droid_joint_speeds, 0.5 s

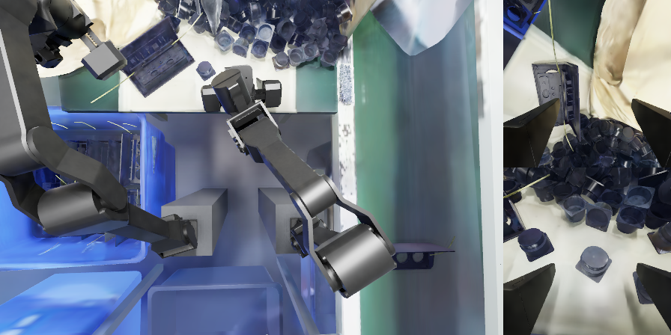R joints 30 101 47 8 18 18, 396 9 53, 74 7 -67, 9 -100 0, 86. L joints 15 114 113 -68 -7 -110, 438 302 190, 30 21 -93, 75 56 37, 75. Camera 163 6 643, 2 -4 -100, -1 -100 4

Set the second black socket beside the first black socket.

[-0.04, 0.16, 0.04, 0.14, -0.02, -0.03, 0.36, 0.00, 0.00, 0.00, 0.00, 0.00, 0.00, 0.12]
